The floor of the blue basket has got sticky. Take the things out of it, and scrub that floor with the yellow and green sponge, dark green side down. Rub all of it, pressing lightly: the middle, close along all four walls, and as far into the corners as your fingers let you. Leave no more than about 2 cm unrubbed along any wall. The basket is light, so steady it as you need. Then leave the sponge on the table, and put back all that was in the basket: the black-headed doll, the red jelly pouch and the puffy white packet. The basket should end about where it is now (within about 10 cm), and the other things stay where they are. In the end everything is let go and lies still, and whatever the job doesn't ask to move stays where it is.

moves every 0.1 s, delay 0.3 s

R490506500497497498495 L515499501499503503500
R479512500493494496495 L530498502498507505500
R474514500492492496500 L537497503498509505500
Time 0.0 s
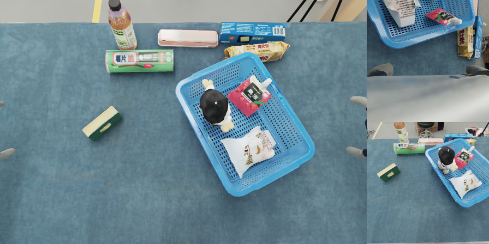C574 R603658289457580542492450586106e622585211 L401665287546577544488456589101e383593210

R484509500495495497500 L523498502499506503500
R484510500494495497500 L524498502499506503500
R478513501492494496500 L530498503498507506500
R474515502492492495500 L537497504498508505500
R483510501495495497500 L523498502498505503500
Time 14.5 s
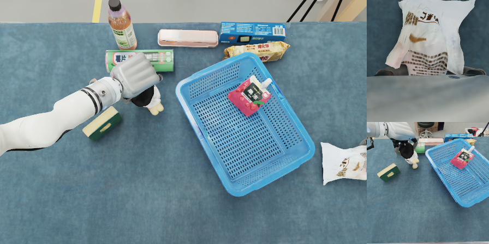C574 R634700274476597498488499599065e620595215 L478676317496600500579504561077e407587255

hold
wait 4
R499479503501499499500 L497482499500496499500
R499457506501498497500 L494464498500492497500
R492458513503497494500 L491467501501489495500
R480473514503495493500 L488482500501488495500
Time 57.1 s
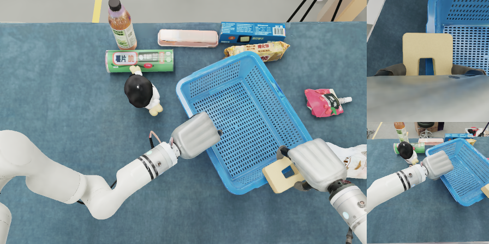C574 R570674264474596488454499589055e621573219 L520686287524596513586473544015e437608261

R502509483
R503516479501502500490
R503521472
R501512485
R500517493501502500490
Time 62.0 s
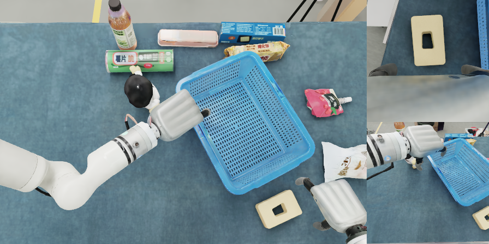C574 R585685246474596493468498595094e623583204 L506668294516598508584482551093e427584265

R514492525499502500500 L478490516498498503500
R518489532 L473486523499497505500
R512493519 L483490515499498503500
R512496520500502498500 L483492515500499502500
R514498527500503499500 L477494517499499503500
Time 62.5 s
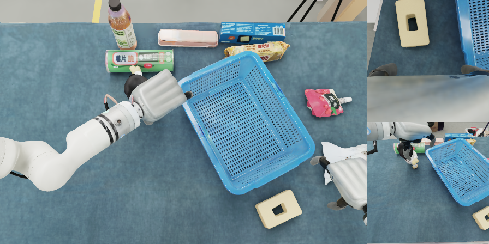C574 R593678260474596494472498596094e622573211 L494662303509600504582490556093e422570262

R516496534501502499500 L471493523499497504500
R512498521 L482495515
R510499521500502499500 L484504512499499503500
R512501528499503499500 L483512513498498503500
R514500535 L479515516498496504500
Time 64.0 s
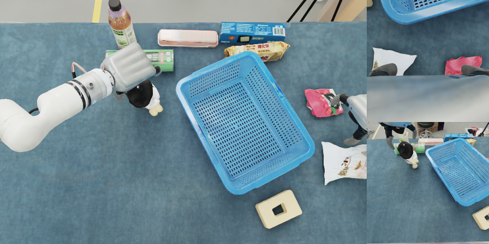C574 R610679300476597497482499598094e617573230 L477663316500600500579500561094e417565259

R511514525500503500500
R511513528500503499500
R506510519
R504512513
R504514510500501500500
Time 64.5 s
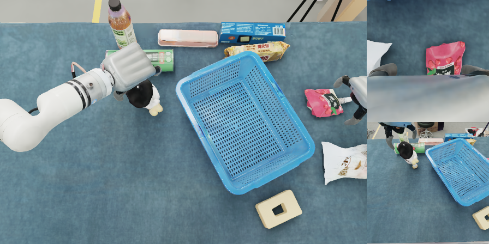C574 R615684313478598498486499599094e614580236 L477663316500600500579500561094e417565259

R503514508
R502511507500501499500
R502509506
R501507505
R502506504
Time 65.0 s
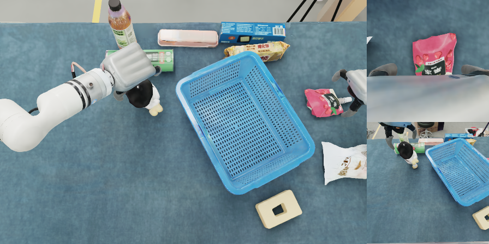C574 R617690318479598498487499599094e612588239 L477663316500600500579500561094e417565259

R501507504499501500500
R501507503
R501507503
R502504502
R501502500
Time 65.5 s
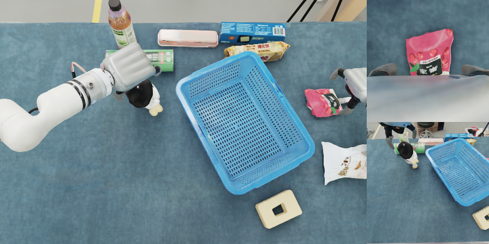C574 R618692321478598499489499599094e610591240 L477663316500600500579500561094e417565259

hold
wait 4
R498512499
R497522499
R496520498
R498515499
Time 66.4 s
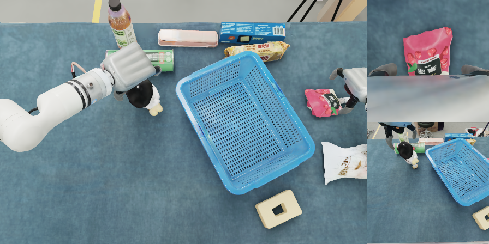C574 R618695322479598499489499599094e609595241 L477663316500600500579500561094e417565259

R499512500
R498513499
R499510499
R500506500
R500505500
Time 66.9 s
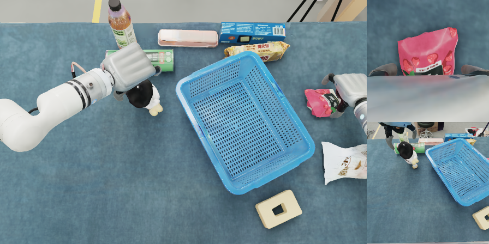C574 R617704321478598498489500599094e605603241 L477663316500600500579500561094e417565259

R500506500
R499507499
R499507499
R499505500
R500503500
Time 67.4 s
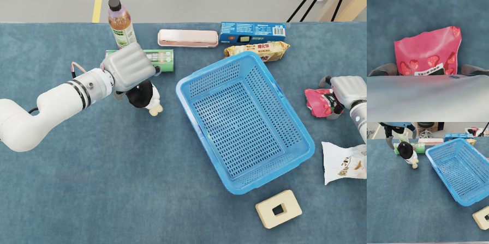C574 R616707321478598498489500599094e603607241 L477663316500600500579500561094e417565259

hold
hold
hold
hold
R500500500501500500460
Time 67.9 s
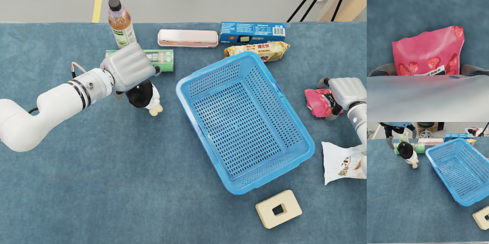C574 R616709321479598498489500599095e602609241 L477663316500600500579500561094e417565259

R500500499501500500460
R500500499500501500460
R500500500500501500460
R500500500500500500460
hold
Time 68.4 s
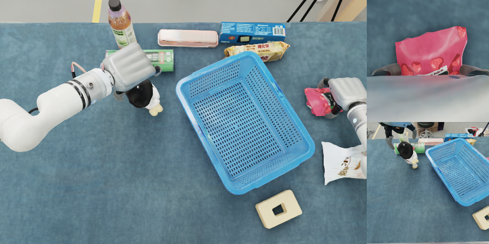C574 R616709321479598499489499599082e602609241 L477663316500600500579500561094e417565259

hold
hold
hold
hold
hold
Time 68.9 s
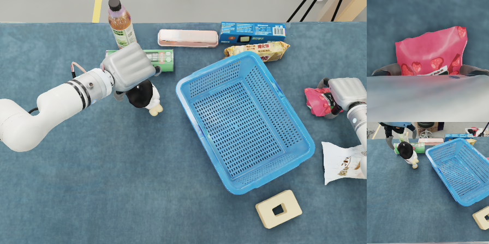C574 R616709321479598499489499599082e603608241 L477663316500600500579500561094e417565259

R496478500500499498490
R492456499501498496490
R485444503504499495490
R480447501505498491490
R467454500505497491490
R465456501505496489490
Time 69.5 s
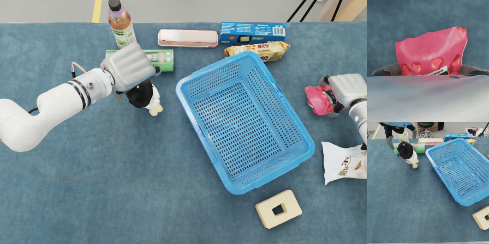C574 R614698320487599498484500599082e608597241 L477663316500600500579500561094e417565259

R460463501505495487490
R457468502506495486490
R460478501505496488490
R464486500504496490490
R466490500503496491490
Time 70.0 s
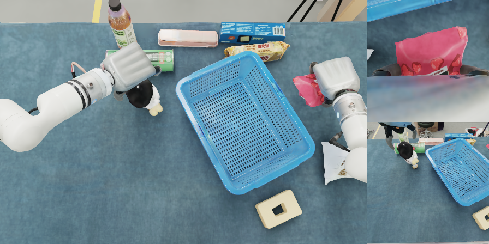C574 R596677320511599506474497597082e606580247 L477663316500600500579500561094e417565259

R465497500503496491490
R464502499503496491490
R463505498503496492490
R467511500504496491490
R470518501504496491490
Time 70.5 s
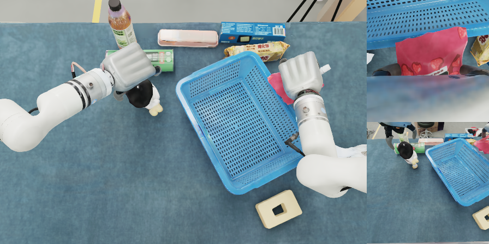C574 R578671320530595513466498594082e594584257 L477663316500600500579500561094e417565259

R471521500503496490490
R476525502503496490490
R480527503503496490490
R483526502503496490490
R487517502502497494490
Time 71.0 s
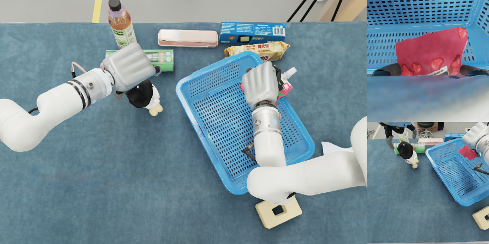C574 R562680319544587520458500591082e578599262 L477663316500600500579500561094e417565259

R493515502502498497490
R498514504502498497490
R497516501500498497490
R498512501
R498508501
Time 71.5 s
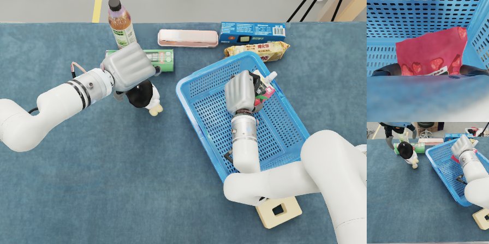C574 R556690321554580526454502589082e567612259 L477663316500600500579500561094e417565259

R500506502
R501506502
R502506501
R501506501
R501508501
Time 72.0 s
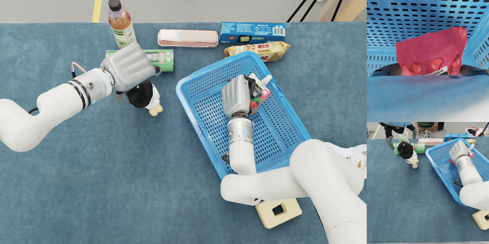C574 R555696321555579526453503588082e565616257 L477663316500600500579500561094e417565259

R501505500
R501502500
hold
hold
hold
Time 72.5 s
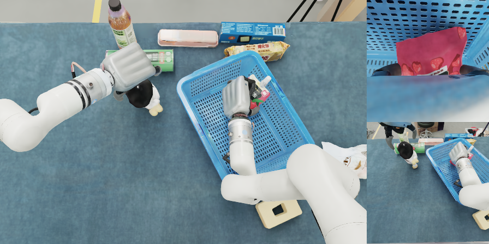C574 R556698322555579527453503588082e564618255 L477663316500600500579500561094e417565259

R500500501501500499525
R500500500501500499525
R500500499500500500516
R500500500500500500505
hold
hold
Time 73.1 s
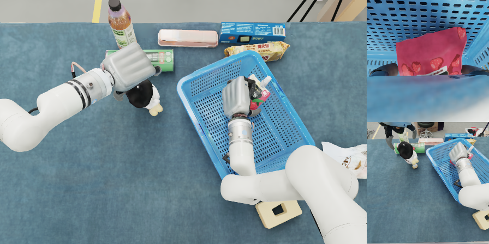C574 R556699322555579527453503588092e564619255 L477663316500600500579500561094e417565259

hold
hold
hold
R499479492500501503500
R498459484499502505500
R514451481499504510500
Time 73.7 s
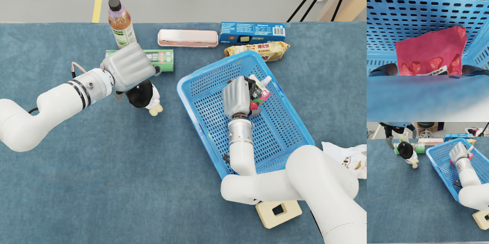C574 R556699322555579527453503588094e565617255 L477663316500600500579500561094e417565259

R529456477498506514500
R535467480498506511500
R530477484498505509500
R529482484498504508500
R521487490499502505500
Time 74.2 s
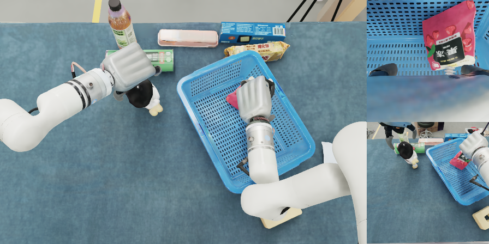C574 R562681312543588521458499591094e578604260 L477663316500600500579500561094e417565259

R522490490499502505500
R526490486498503508500
R534488484498504507500
R522491490499502504500
R522493490499502504500
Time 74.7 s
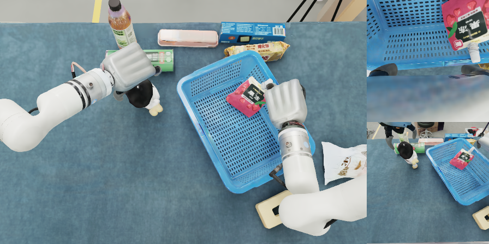C574 R574674304531594516464496593094e593593256 L477663316500600500579500561094e417565259

R526493487498502508500
R535492484498503507500
R523494489498502504500
R523496489498502504500
R528495487498502507500
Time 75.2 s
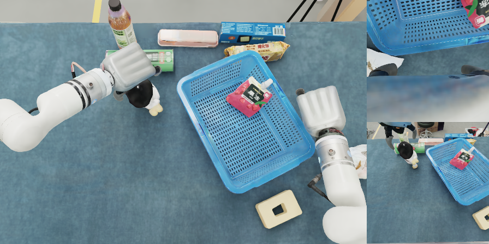C574 R587669298519597513469494595094e605582248 L477663316500600500579500561094e417565259

R537495485498503506500
R524497490499502503500
R524499490499502503500
R528500488498502506500
R538500485498503505500
